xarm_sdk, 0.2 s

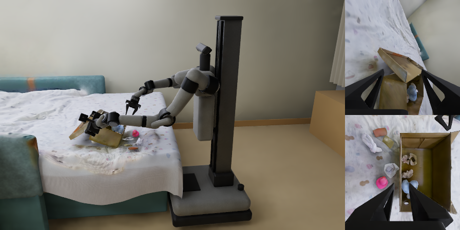R 476 -205 362, 39 45 -80, 92 -13 38, 34. L 707 -28 390, 60 -76 -25, -35 -53 77, 89. Base. Camera 439 1676 1047, -12 -93 -34, -99 13 0
right.set_servo_cartesian([475.6, -204.6, 362.1, 154.9, -27.6, 93.9])
right.set_gripper_position(322)
left.set_servo_cartesian([706.9, -28.4, 389.8, 107.6, -35.6, 27.7])
left.set_gripper_position(842)
base.move(0.0, 0.0, 0.0)

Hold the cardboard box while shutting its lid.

right.set_servo_cartesian([475.1, -203.8, 359.5, 155.0, -27.6, 93.8])
right.set_gripper_position(318)
left.set_servo_cartesian([707.2, -28.2, 389.6, 107.5, -35.8, 27.8])
